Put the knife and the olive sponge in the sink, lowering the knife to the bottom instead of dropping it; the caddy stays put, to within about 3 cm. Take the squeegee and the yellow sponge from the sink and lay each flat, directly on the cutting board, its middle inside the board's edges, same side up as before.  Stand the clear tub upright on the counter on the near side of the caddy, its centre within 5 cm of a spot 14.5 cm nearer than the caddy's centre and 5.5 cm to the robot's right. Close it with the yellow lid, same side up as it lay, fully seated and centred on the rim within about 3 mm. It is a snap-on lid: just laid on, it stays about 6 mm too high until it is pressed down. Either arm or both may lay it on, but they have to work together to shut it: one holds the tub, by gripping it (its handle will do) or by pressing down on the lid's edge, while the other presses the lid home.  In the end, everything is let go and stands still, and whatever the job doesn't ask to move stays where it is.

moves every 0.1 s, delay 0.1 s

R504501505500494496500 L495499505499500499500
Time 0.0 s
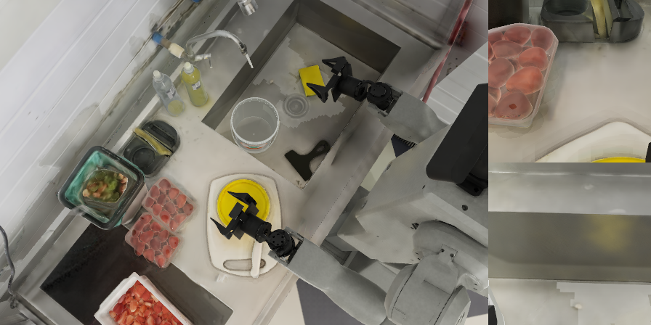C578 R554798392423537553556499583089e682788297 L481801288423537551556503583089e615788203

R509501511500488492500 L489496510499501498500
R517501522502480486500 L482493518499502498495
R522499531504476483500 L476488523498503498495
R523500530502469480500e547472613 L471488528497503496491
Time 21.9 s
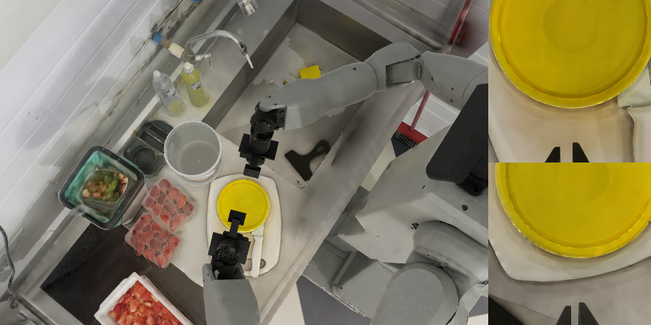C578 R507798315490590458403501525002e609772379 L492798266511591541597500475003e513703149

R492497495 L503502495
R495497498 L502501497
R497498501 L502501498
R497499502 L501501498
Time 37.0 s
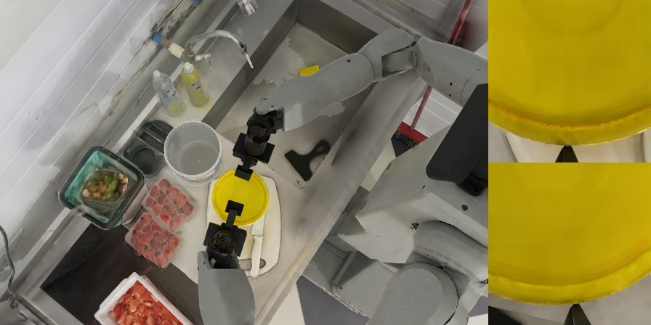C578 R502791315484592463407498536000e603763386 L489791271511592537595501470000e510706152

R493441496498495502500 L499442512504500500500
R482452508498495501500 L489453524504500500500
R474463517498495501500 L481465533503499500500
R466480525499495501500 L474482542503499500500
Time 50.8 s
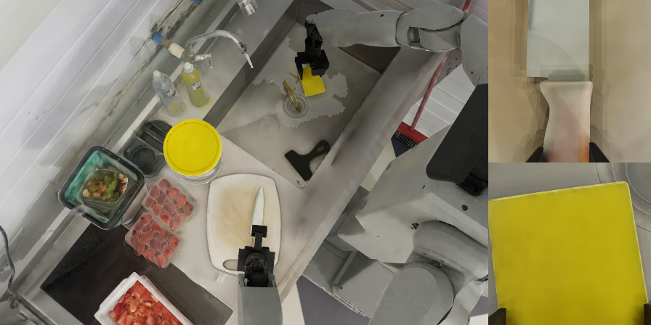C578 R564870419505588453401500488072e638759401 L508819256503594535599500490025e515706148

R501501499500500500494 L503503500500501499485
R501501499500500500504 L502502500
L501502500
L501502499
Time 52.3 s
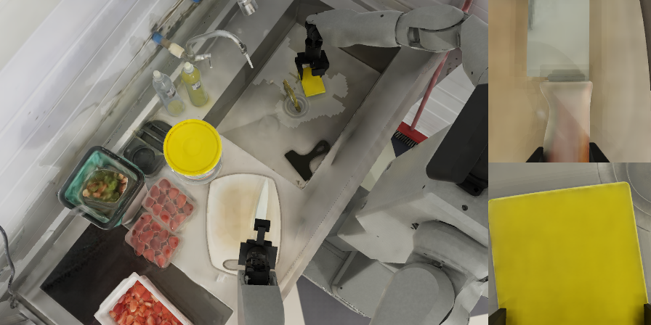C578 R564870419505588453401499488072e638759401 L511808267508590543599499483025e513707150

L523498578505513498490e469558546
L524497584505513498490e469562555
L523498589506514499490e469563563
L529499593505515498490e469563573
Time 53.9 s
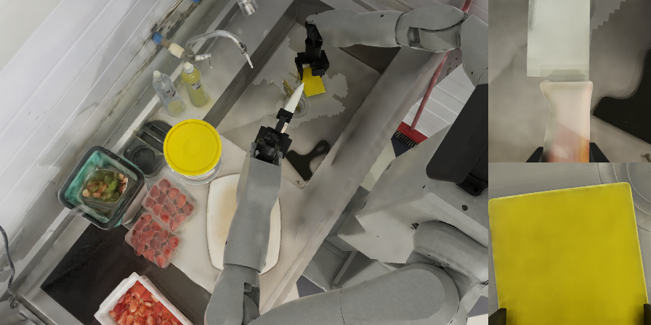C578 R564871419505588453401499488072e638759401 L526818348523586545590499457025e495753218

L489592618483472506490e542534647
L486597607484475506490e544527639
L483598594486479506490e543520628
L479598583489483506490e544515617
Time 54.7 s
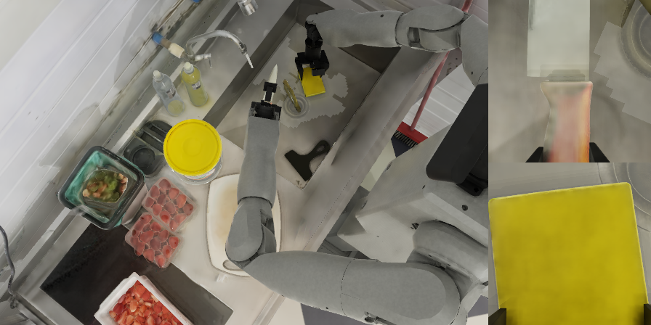C578 R564871419505588453401499488072e638759401 L519854378509593535598498480025e507764258

L494538521499497502490e525507535
L501522511
L505509505
L500506501
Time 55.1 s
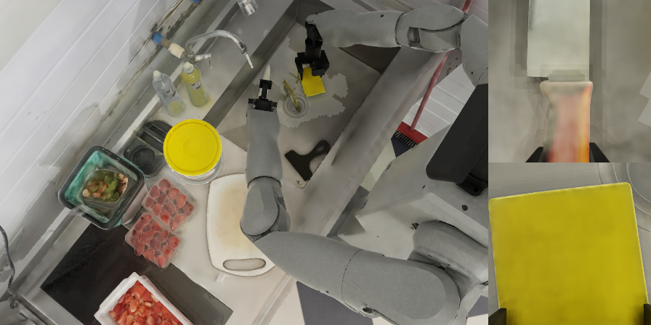C578 R564871419505588453401499488072e638759401 L517867386506594535599500484025e515766270

L498503500
hold
hold
hold
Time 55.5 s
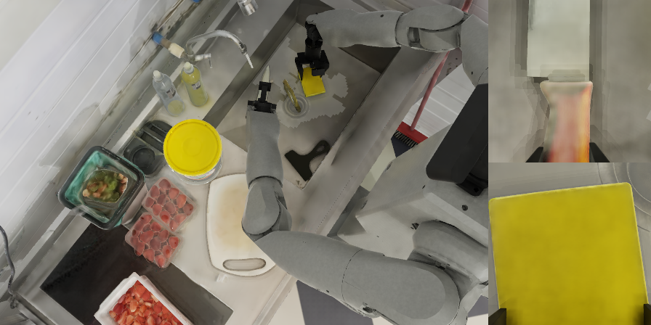C578 R564871419505588453401499488072e638759401 L516869385505594534599500485025e516766271

hold
L499497501500501500533
L500495501500501500533
L499495501500500500529
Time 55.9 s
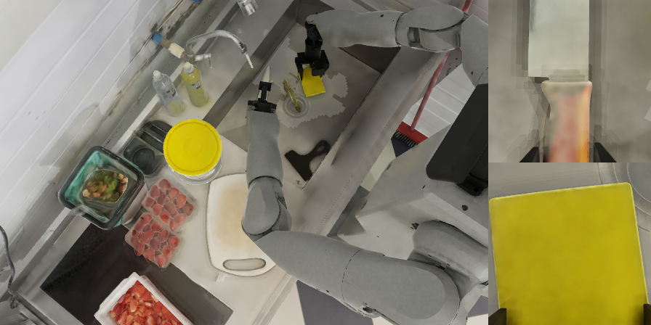C578 R564871419505588453401499488071e638759401 L516869385506594534599500484040e516766271

L499498500500500500510
hold
hold
hold
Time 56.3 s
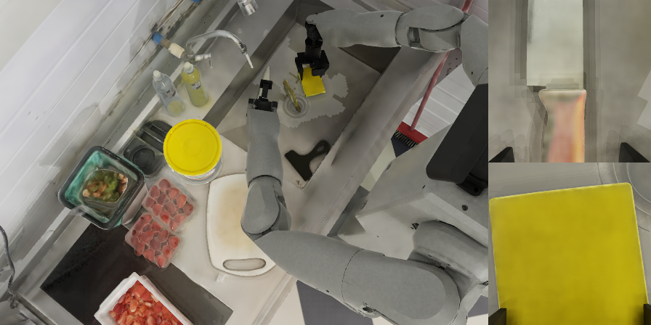C578 R564871419505588453401499488071e638759401 L517867386506594535599500483059e515766270

hold
L500486499
L500473498
L509460488500508499505
L515456478501517499505
L526467463501526498511
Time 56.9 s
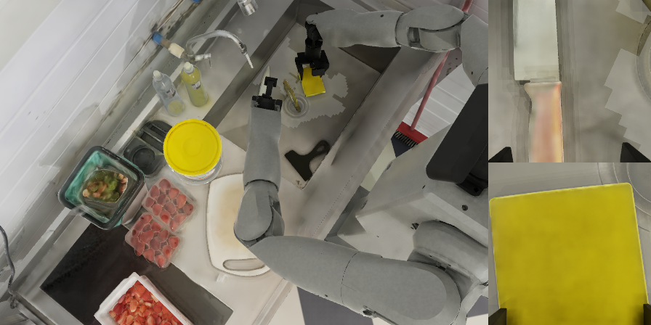C578 R564871419505588453401499488071e638759401 L522857384511594534597498475061e509763266

L530481455500531498509e471480470
L535487452500533497513e479486472
L538489452501532496509
L539491455500529496510
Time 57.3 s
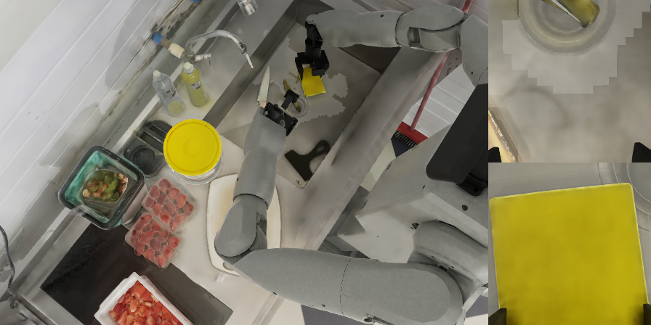C578 R564871419505588453401499488071e638759401 L536849366528593526577494436076e498755256

L530488465501526498506e492495485
L519487479502520499507e500505485
L516492482501514498505
L517502480498510498500
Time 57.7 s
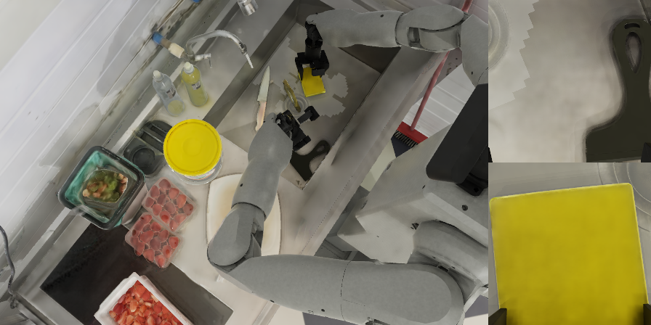C578 R564871419505588453401499488071e638759401 L546844355537591516551494414085e495752251

L511501486499507499500e506511489
L505497495501505499500e509516487
L505498496501503499500
L507506489
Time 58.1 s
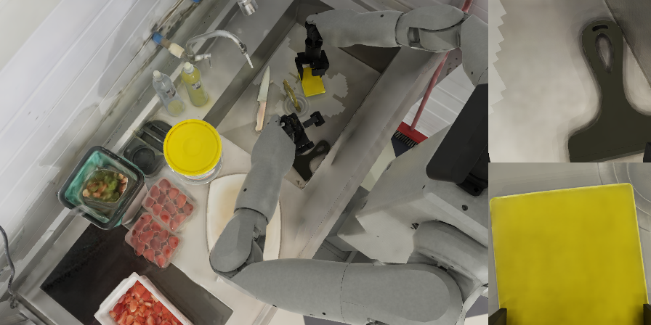C578 R564871419505588453401499488071e638759401 L550843350540591511542492410086e497755248

L503503495e504506495
Le503505496
hold
L501502497
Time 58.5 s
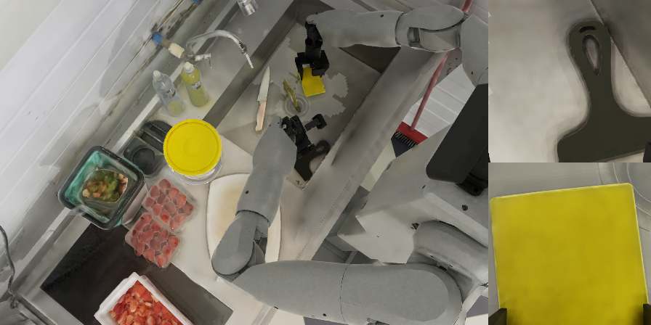C578 R564871419505588453401499488071e638759401 L551844349541591510541492409086e498757247

L500502497
L500501498
hold
hold
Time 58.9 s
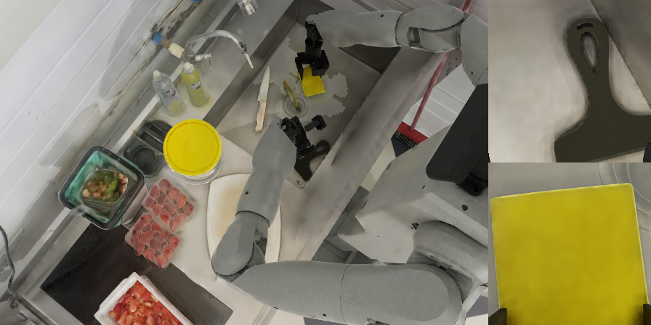C578 R564871419505588453401499488071e638759401 L551844349541591510541492409086e498757246

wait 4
L505511499499500502500
L509521498499500504500
L517534496498501506500e525528502
L524542495496501506500e533535503
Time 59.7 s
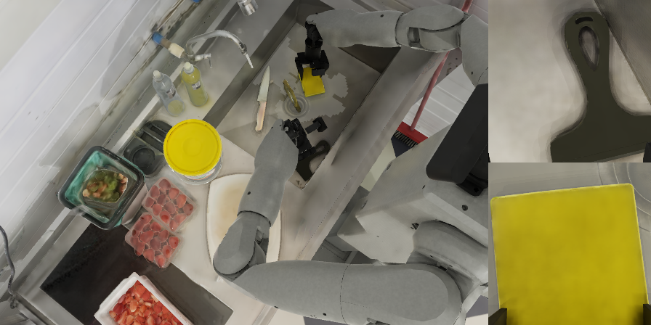C578 R564871419505588453401499488071e638759401 L552850347536593509541493409086e501761246

L525541495496501504500e534534503
L523537494497501502500
L513526498
L500500500
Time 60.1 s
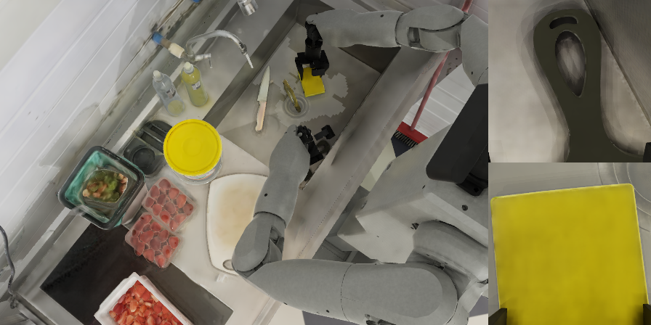C578 R564871419505588453401499488071e638759401 L559863345532595505541491409086e510770247

L500500500500500500500
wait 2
L499505504500500502500
L499511508499500503500
L501515506
L503515506e519516502
L503513503e520517496
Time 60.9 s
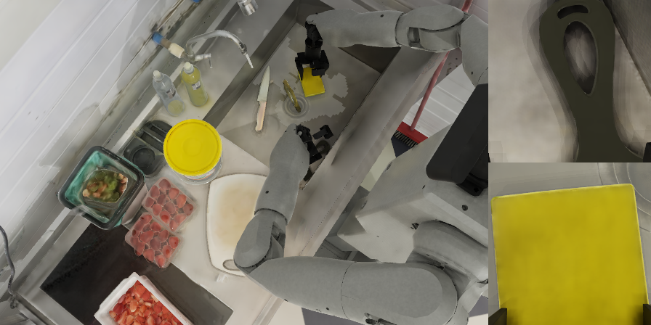C578 R564871419505588453401499488071e638759401 L557866346529596504542491410086e511771249

L507514498
L508512495
L503506500
L501504503503500502460e509508495
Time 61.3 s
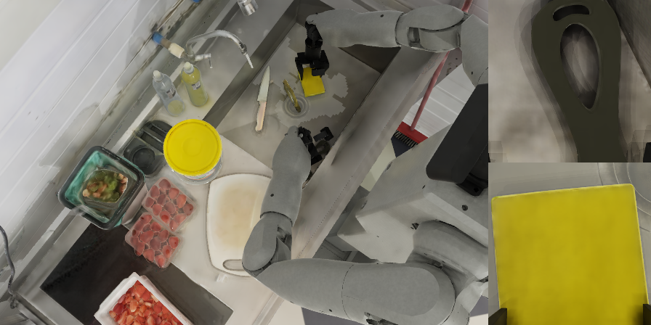C578 R564871419505588453401499488071e638759401 L559871345530595503542490410086e517776247

L501504503506500503460e510509489
L503506500506500503460
L507507495504501501460
L501504497502500501474
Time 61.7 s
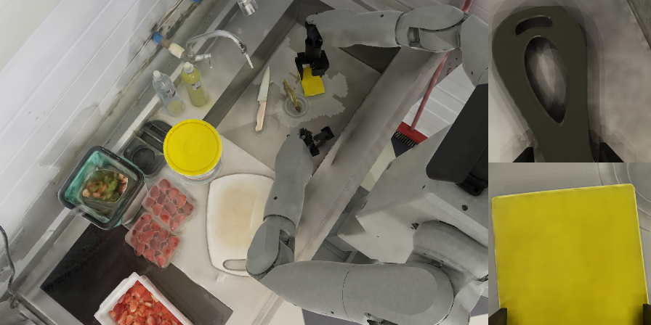C578 R564871419505588453401499488071e638759401 L560871348526596511542499409033e519777245

L499502499501500501478
L498502499500500501478
L498502499500500501478
L498502499
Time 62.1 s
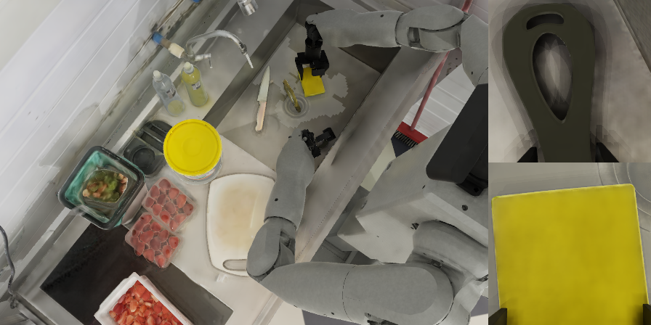C578 R564871419505588453401499488071e638759401 L560871348526596511542499409032e519777244

L498502499
L498502499
L498502499
L498502499
L499501500
L496488502
L493474505
L489452510500499499490
L486433519502498497490
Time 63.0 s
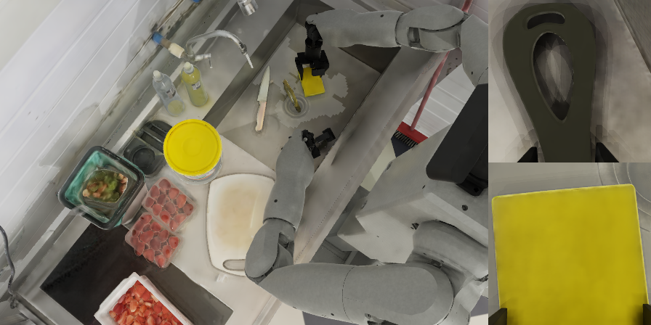C578 R564871419505588453401499488071e638759401 L559868347525596510542499409032e517776244

L484423527504496495490
L485424527504494494490e484486501
L489428524503493493490e489490501
L493430523504493492490
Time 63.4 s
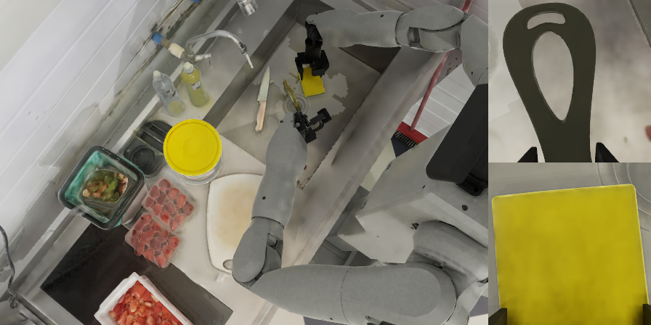C578 R564871419505588453401499488071e638759401 L550836358528594519550502413032e509769244

L493431516503495492490
L488428512503495493490
R500486500499498499500 L475435493503498495490
R500471500499496499500 L469444473503501497490e478480467
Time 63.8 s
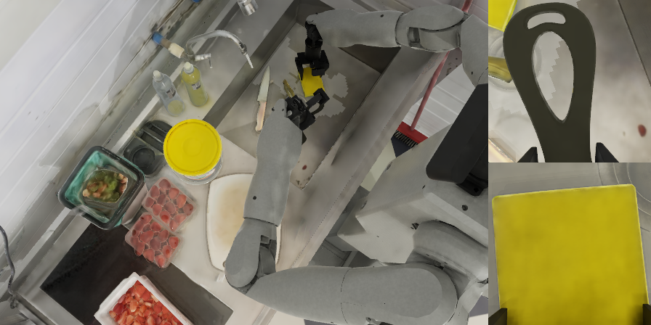C578 R564870418506588453401500487071e639759401 L547815362534591524555501417032e504765242

R498448502498493500500 L466469448500505499490e479479449
R498433507498491501500 L467488435498508501490
R495422510498490502500 L470498428497510502490
R493420509499490502500 L470498429497510502490e489475437
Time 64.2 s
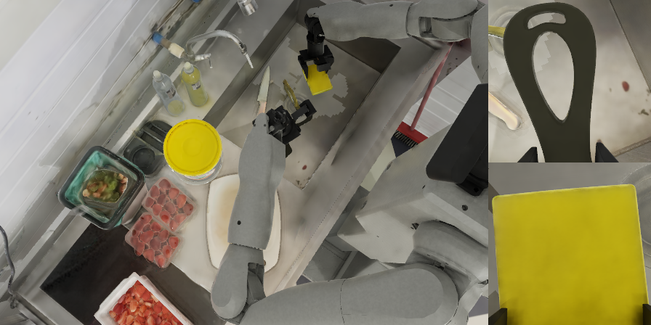C578 R566853416515586451403503476071e644752406 L534804345536591523550502413032e497758226

R495450505500494501500 L478497449498507501490e494482455
R491453498500496501500 L477497449498507502490e497481455
R493471495 L486497465499505501490
R491457488499497501500 L486497460499506501490
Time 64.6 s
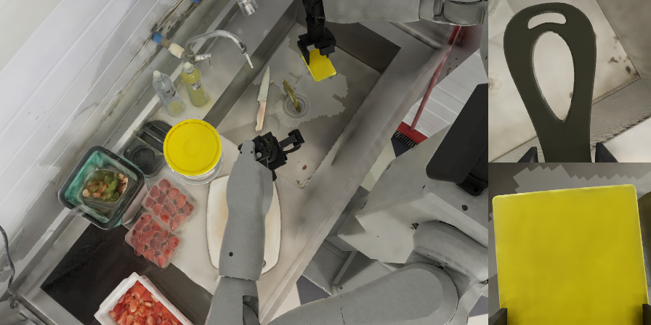C578 R564831417518585451405501467071e649742412 L524805325534592517541502409032e494750208

R493469496e502480510 L490496471499505500490
R485458486500501501500e502476512 L485496461498506501490
R484468493 L488497471499504500490
R479458481501501502500 L483498460499505501490
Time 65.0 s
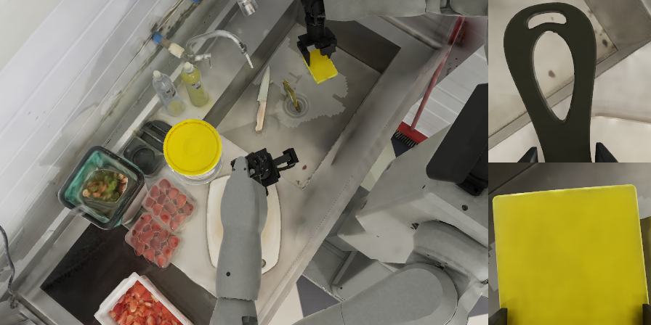C578 R562819410520585451406503467071e650736415 L518805311533593514533502406032e495744196

R485473487 L489497470499504500490
R477471472502505502500 L485497460498506501490
R482482480502505501500e496490505 L488497471499504501490
R477476469502507501500e492490505 L484497461498506501490
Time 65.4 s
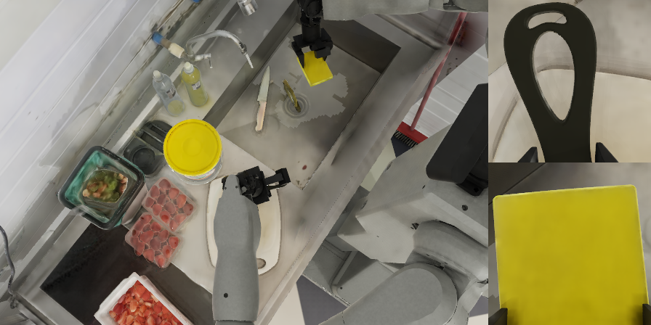C578 R555810402516586452404502472071e649733417 L512805298532594511527502404032e496737185

R480479482502505502500 L489497471499504500490
R472478468503508502500 L484497460498505501490e511483470
R480487476502506501500 L489498470499504501490e509489478
R473485465503508502500 L486500457498506501490
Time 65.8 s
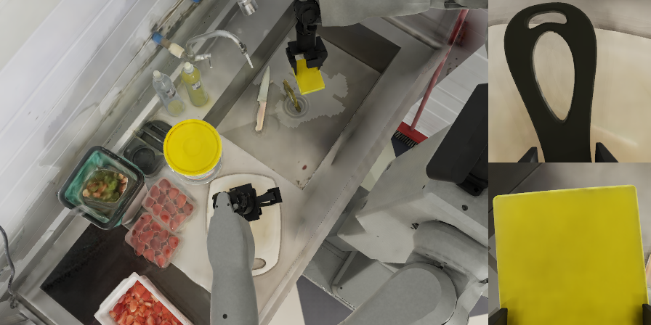C578 R548805392511588454402504483071e646732417 L505805285530595508521502402032e499730175

R464480453504512502500 L483504449498508501490
R457476444505515502500 L476504443498508502490
R455474439504513503500 L479511455498505502490
R458476443504512503500 L488518469498503501490
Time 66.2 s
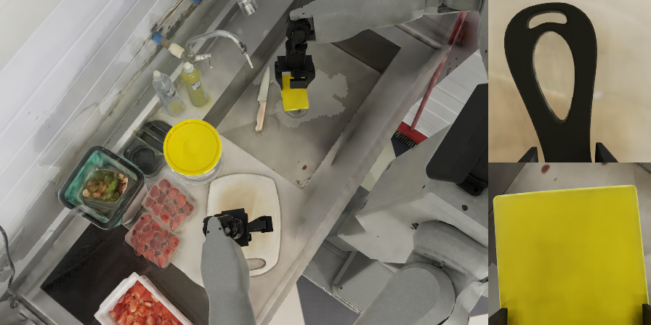C578 R536799376503590457400504501071e640734416 L498807268528596504511501401032e503723165

R467481455503510502500 L496524484
R473484464503508502500 L501525493
R480488476502506501500 L502519498
R486490484501504501500 L503515502
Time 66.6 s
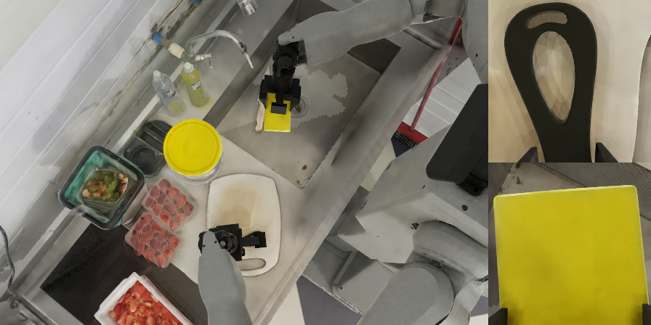C578 R524794359496592462401502515071e629737414 L495816260527596502509500400032e505722162

R490492490 L503509504
R491493493501502501500 L503506505
R493494496 L504502504
R495495497e497504498 L504499504
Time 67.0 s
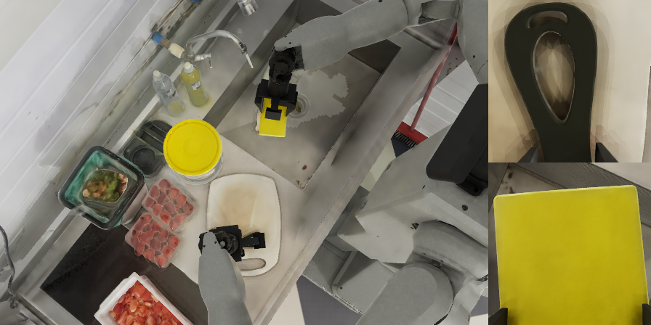C578 R521792356495593463402502519070e626738413 L495820260527596502509500400032e505723163

R497496499e499504498 L503498504
R498497500 L503499504
L504499504
L503498503
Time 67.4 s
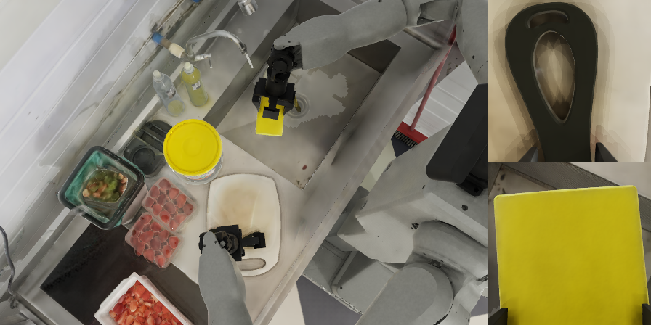C578 R519790356493593464402500519070e625739413 L495820261527596502509500400032e505724163

R500498499 L501499502
hold
hold
hold
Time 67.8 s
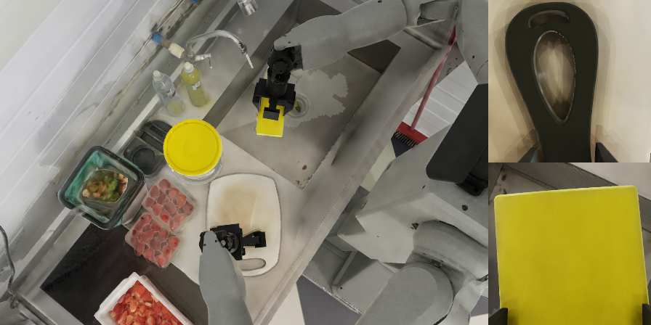C578 R520790356493593464402500519070e625739413 L495820261527596503509500400032e505724163

hold
hold
R497503487499499500500 L500499499500501500521
R493506474498498500500 L500498499500501500521
R488511453495496501500 L500498499500500500521
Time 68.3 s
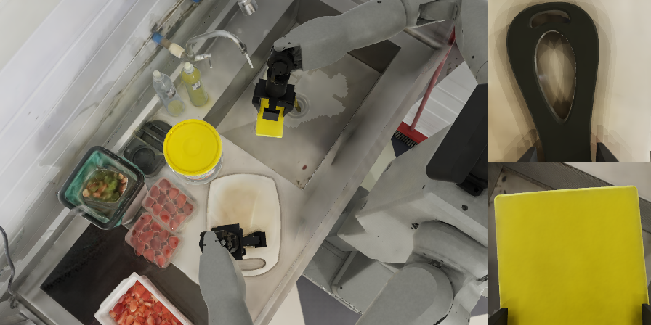C578 R519790354493593463402501519070e623740412 L496820261528596502508500400041e505724163

R486516439494496501500 L499499499500500500506
R485518431493495500500 L499488499
R485518429493494500500 L498476498
R483516430493495501500e469532465 L491459491500500500509
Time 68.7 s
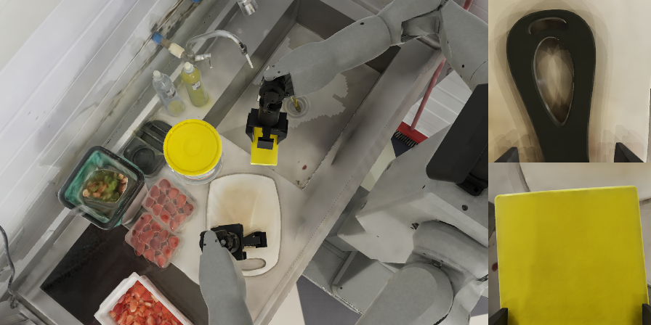C578 R513797328495589455401501512070e612749402 L497817261530596502508500400053e505721162

R484516431493495501500e471532462 L481450480500499500509
R487521441495496500500 L472451468500499499517
R488522452497497500500 L468455460500499498513
R490522467 L472463462500499498516
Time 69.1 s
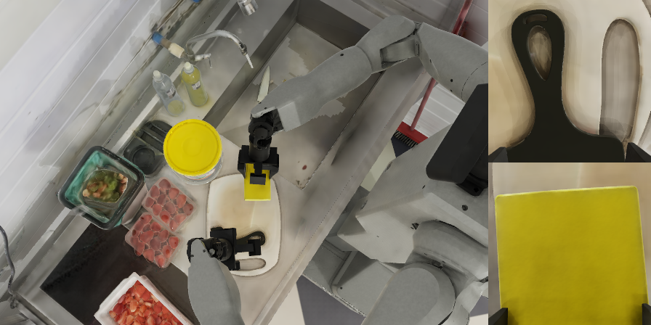C578 R508803307497586449400501507070e603758391 L491800254533595503507500400069e507712157

R492524478500499501500 L474468466499499499510
R496526487502499500500 L481476474499499499510
R496526492 L485481481500499499506
R496520495502500500500 L490487487500499500506
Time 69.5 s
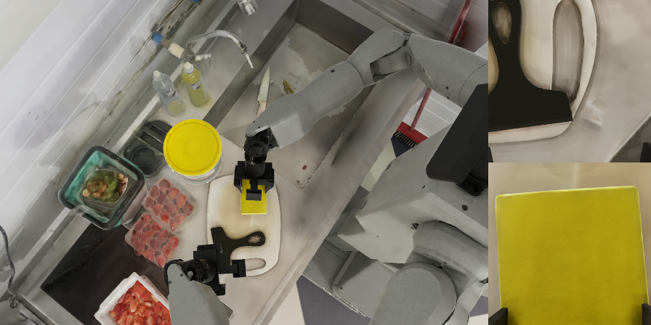C578 R506812299498587450400501506070e598762385 L483789242535593502508499400084e511703151

R498516495 L492490491
R499510497 L494493493
R499508499501499501500 L495494494500500500500
R499505500 L496496496
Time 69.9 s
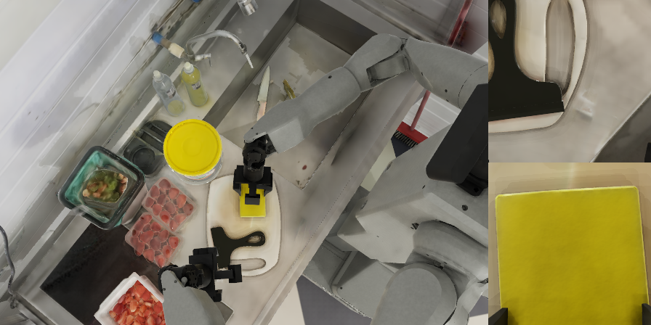C578 R505818298498588452400501505070e598764382 L481786240536593502508500400088e512700149

R498501500 L497498497
L497499498
L497499498
L498499498
L498498499
L498498499
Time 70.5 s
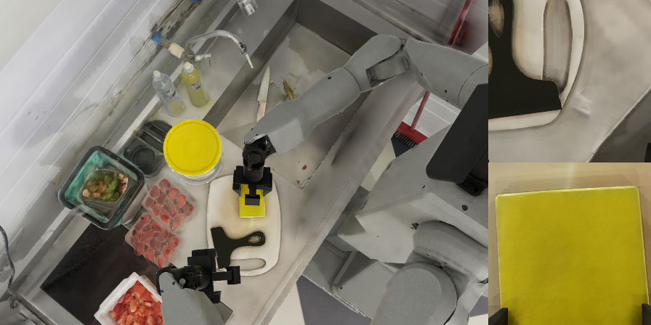C578 R505818298498588452400500505070e597764382 L480786239536593502508500400088e512700149

hold
hold
R500500500500500500520
R500500500500500500520
